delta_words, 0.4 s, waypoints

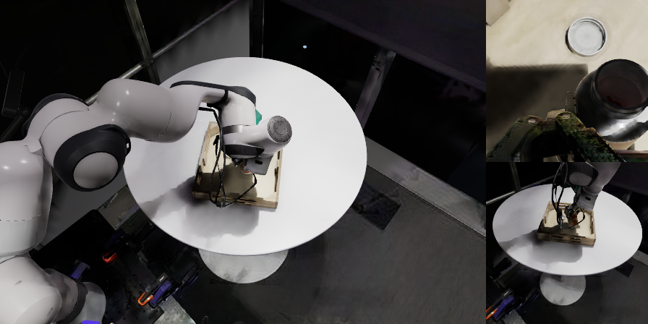R 9 949 644, -24 90 37, 82 -2 57, 56. Camera 1017, 0 84 55, 100 0 0

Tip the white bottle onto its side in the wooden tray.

R left 4 up 13 near 21 tipnear 18 cw 1 tipright 11 close 41
